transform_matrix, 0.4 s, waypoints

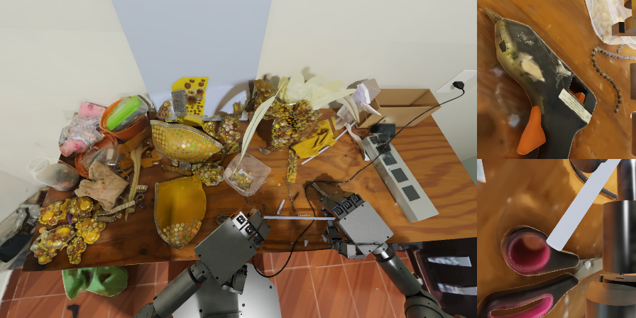R 396 -325 48, 29 16 -94, -96 1 -29, 0, tips -61 -83 121, -60 -94 119, -31 -88 84, -6 -90 65. L 356 -66 76, 14 -25 -96, 84 -48 24, 31, tips -58 89 123, -60 125 120, -37 149 126, -11 105 33. Camera 304 17 674, 43 -12 -90, -9 -99 9
right matrix: 0.041 -0.957 0.287 0.396 -0.987 0.006 0.161 -0.325 -0.156 -0.289 -0.944 0.048; gripper: 0.000; thumb: -0.061 -0.083 0.121; index: -0.060 -0.094 0.119; middle: -0.031 -0.088 0.084; ring: -0.006 -0.090 0.065
left matrix: 0.519 0.844 0.137 0.356 0.843 -0.479 -0.246 -0.066 -0.142 0.243 -0.960 0.076; gripper: 0.031; thumb: -0.058 0.089 0.123; index: -0.060 0.125 0.120; middle: -0.037 0.149 0.126; ring: -0.011 0.105 0.033

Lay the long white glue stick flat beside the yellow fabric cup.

right matrix: 0.044 -0.959 0.280 0.395 -0.987 0.002 0.161 -0.319 -0.155 -0.284 -0.946 0.048; thumb: -0.061 -0.082 0.121
left matrix: 0.210 0.974 0.089 0.380 0.970 -0.197 -0.141 0.054 -0.120 0.116 -0.986 0.116; gripper: 0.034; thumb: -0.059 0.089 0.123; index: -0.060 0.125 0.119; middle: -0.037 0.148 0.126; ring: -0.011 0.105 0.032
